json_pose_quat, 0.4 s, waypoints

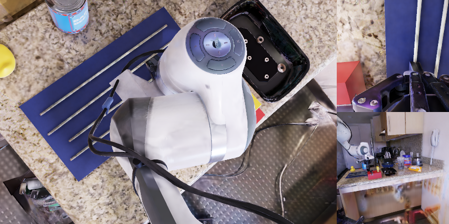R 574 76 17, 1 0 -100, 80 60 1, 3. Camera 455 200 708, 10 -19 -98, -2 -98 19
{"arm": {"position": [0.574, 0.076, 0.017], "rotation": [0.005, 0.449, 0.894, 0.002], "gripper": 0.003}}

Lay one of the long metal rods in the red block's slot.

{"arm": {"position": [0.566, 0.067, 0.108], "rotation": [-0.003, 0.346, 0.938, -0.001], "gripper": 0.000}}
